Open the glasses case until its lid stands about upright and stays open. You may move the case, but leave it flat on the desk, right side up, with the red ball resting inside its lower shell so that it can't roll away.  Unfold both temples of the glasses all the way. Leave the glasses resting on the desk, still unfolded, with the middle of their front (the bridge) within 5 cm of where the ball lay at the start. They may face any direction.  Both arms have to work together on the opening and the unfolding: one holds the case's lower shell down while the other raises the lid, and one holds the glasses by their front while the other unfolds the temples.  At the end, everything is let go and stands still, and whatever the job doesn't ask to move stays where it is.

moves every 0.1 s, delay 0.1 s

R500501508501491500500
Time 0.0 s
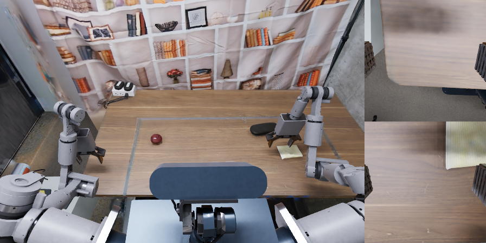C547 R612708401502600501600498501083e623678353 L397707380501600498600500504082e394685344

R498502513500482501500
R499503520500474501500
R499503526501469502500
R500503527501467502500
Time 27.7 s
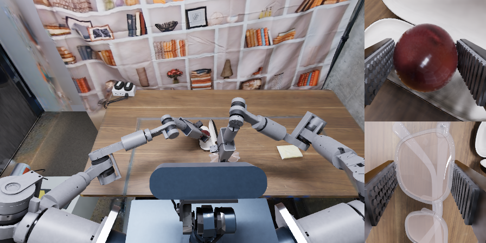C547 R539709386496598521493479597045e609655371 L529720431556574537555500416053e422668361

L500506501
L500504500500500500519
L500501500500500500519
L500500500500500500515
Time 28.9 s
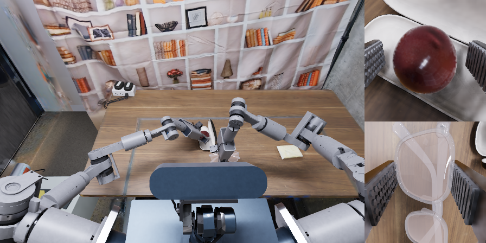C547 R539709386496598521493479597045e609655371 L529722431556574537555500417070e421667361

L498499501
hold
hold
hold
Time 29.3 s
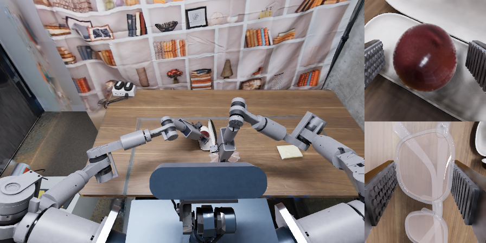C547 R539709386496598521493479597045e608655371 L529722431556574537555500417070e419666362

hold
R480498503505496502500 L496492498
R459496506509492504500 L493483495
R440493502513487507500 L489474494
R430491499516484508500 L486469492
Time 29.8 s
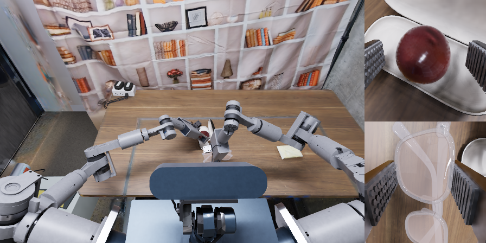C547 R528707388490595530487469594045e603655371 L527717429556574537555500416070e417665363

R429493497517483508500 L474470493497499502500
R431495497517484509500 L464474494494498504500
R434498501517484508500 L451477496491496507495
R434501504517484508500 L442481496488495509495
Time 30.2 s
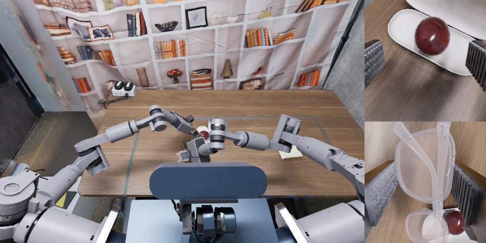C547 R494704389466580550471441575045e590657369 L511706425550581531558496418070e407659368

R434505508517484508500 L438481498488495509495
R435509511517484508500 L438481498488495509494
R435511514516484508500 L439482498487495509491
R435512515516484507500 L439481497487495509495
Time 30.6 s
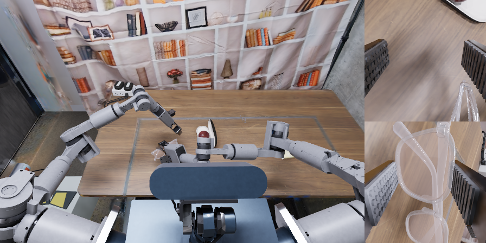C547 R465706394443559557465420548045e583661365 L485699422536592516564489424059e398649372

R449510513513488506500 L438482497488495509492e486482506
R463508509509492504500 L439482497488495509495e489483505
R482505504505496502500 L440483496487494509495
R495502500 L439482497487494509495
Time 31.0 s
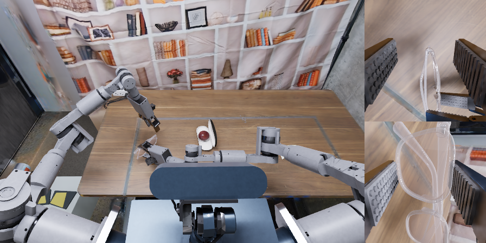C547 R449709398433547557465412532045e578663362 L461693420523597502571485431050e393642375

L452485498490496507494
L465488499493497505495
L490506494496499503500
Re499494504 L509522489
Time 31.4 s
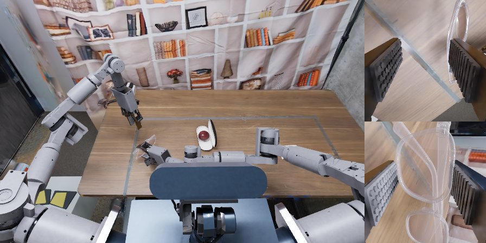C547 R449709398432547557465412531045e577663361 L444688418514598490576483437043e390636376

Re499493504 L515526486e505524494
L513524488e505523494
L511518490
L507514493
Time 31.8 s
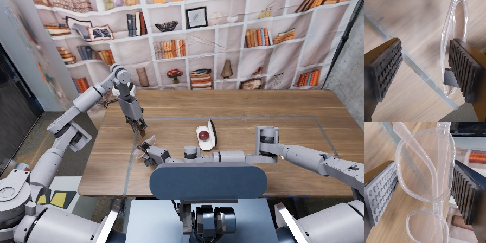C547 R448710397432547557465412531045e577662362 L448698414513598489576483437043e391642374

L504509496
L502505498
L501502499
hold
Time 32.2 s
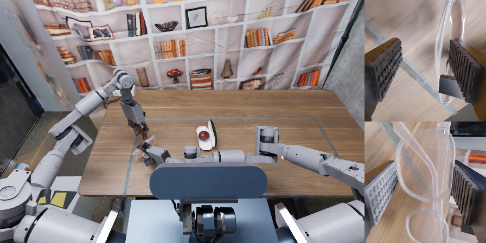C547 R448709397432547557465411531045e577662362 L450701412513598489576482437043e392645373

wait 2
L499503501500499499500
L498508502500499497500
L499511501498500496500
L500512499496500495500
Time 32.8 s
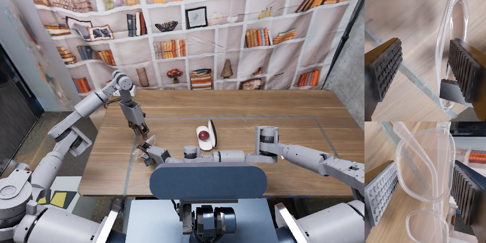C547 R448709397432547557465411531045e577662362 L450703413516598488575480437043e391646373

L502508498496500495500
L503504497496500496500
L503502498498500498500
L502502498499500498500
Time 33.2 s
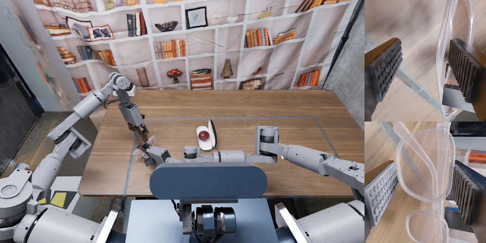C547 R448709397432547557465411531045e577662362 L451706412522596483574472439043e390648372

L502503498
L501505499
L501505500
L500505499
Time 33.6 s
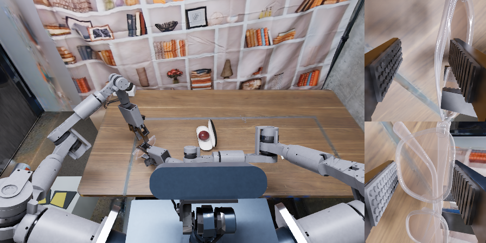C547 R449710397432547557465412531045e577662362 L451707412524596483574471439043e390649371

L500503499
hold
hold
hold
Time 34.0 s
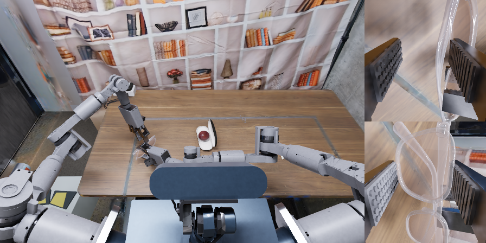C547 R449710397432547557465412531045e577662362 L451708411524596483574471439043e390649371

L497501503502500504500
L494503505504500507500
L488503506508500510517
L481504506511500513517
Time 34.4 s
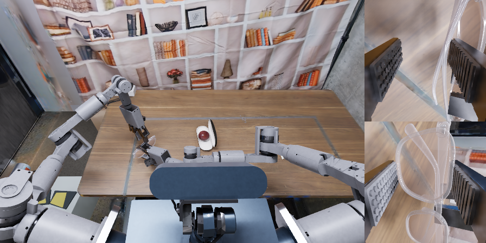C547 R449710397432547557465412531045e577662362 L450709413517598487575479438045e390649371

L476505505511500515528
L473505504511500515518
L473503498509501511514
L473502493507501508506
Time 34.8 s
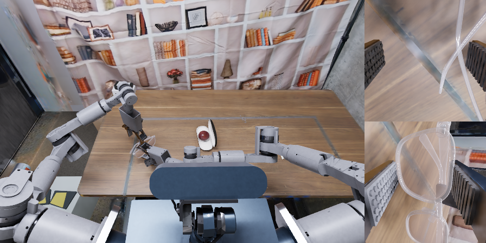C547 R449710397432547557465412531045e577662362 L440711415497600503577505437072e388650370

L472502491504500505500
L472502490502500502500
L476502490
L481502491e485509490
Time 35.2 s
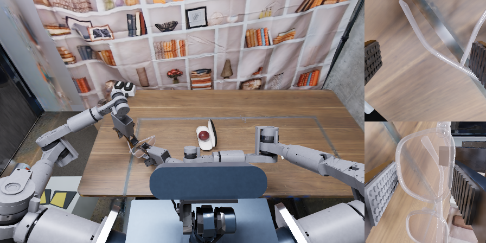C547 R449710397432547557465412531045e577662362 L428712410490599509576513437075e379652366

L487501493e491508492
L491501493
L494500496
L497500498
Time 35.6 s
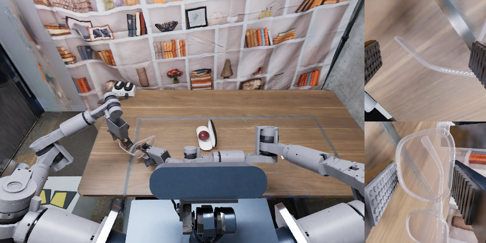C547 R448710397432547556465412531045e577662362 L424712408491599509577513437075e375654364

L508500503
L517499506
L528497511
L534496515
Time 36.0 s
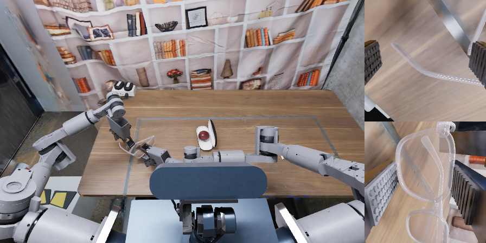C547 R448710397432547556465412531045e577662362 L429711410490599508576513437075e381653366

L533497520
L528498523
L519499526
L512500527
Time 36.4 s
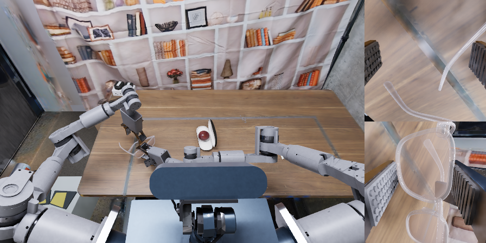C547 R448710397432547556465412531045e577662362 L440711418490599508576513437075e391650371

L506501525
L504501523
L503500518
L504500514
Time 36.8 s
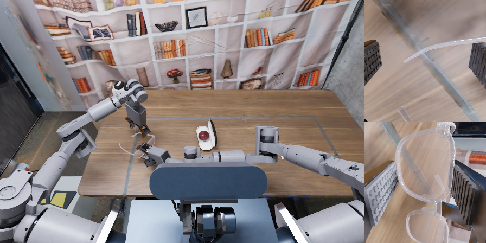C547 R448710397432547556465412531045e577662362 L442712428490599509576513437075e398646373

L503500508e510500501
L501500503
L496496497
L491491493
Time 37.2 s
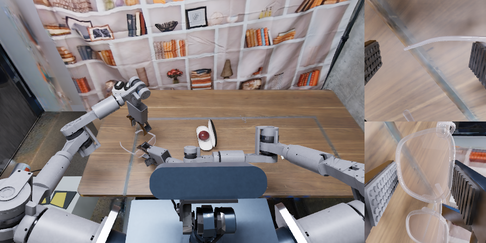C547 R449710398433547557465412531045e577662362 L443711431490599509576513437075e401645374

L484479493499500499500
L480469494498500497500
L481466497497499496500
L484468498497499496500
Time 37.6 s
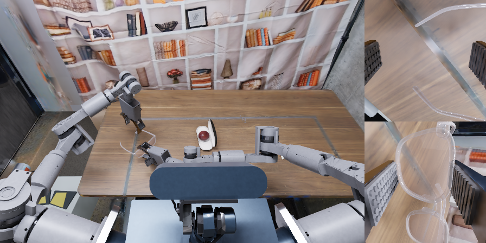C547 R449710398433547557465412531045e577662362 L436701427493600505577509436075e394643374

L492481500
L497495501
hold
hold
